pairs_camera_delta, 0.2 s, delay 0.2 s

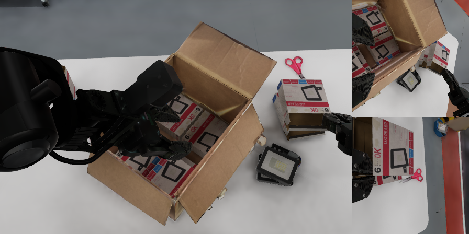R 375 -1 820, -4 -33 94, 100 1 4, 3. L 12 30 654, 57 10 81, 40 83 -38, 49. Camera 838, 0 -48 -88

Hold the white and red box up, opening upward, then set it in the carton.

R: position x=-19 y=+18 z=-53 rotation rx=-1.6 ry=-5.5 rz=-3.0 grip=-3 | L: position x=+6 y=+12 z=-14 rotation rx=+13.3 ry=+8.1 rz=+10.1 grip=+9
